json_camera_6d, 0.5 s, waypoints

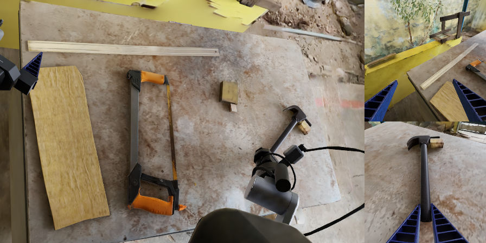R 282 112 1136, 25 -31 92, 64 76 9, 21. L -319 -158 670, 25 -66 71, 79 57 25, 103. Camera 861, 47 -30 -83
{"right": {"position": [0.282, 0.112, 1.136], "rotation": [0.726, -0.566, -0.390, 0.641, 0.763, 0.086], "gripper": 0.021}, "left": {"position": [-0.319, -0.158, 0.670], "rotation": [0.567, -0.493, -0.660, 0.785, 0.566, 0.252], "gripper": 0.103}}

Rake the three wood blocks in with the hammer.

{"right": {"position": [0.236, 0.157, 1.095], "rotation": [0.740, -0.550, -0.387, 0.614, 0.787, 0.056], "gripper": 0.000}, "left": {"position": [-0.319, -0.158, 0.670], "rotation": [0.567, -0.493, -0.660, 0.785, 0.566, 0.252], "gripper": 0.103}}
